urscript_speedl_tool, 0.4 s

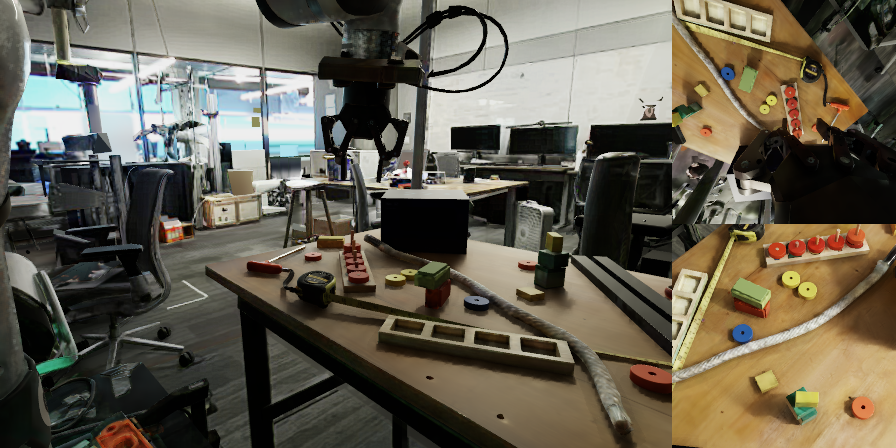R 42 56 665, -6 99 10, -98 -7 17, 50. Camera 248, 0 20 98, 100 2 0

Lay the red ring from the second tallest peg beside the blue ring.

speedl(in_tool([-0.086, 0.027, 0.081, 0.05, 0.11, -0.22]), a=5)
rq_move(95)
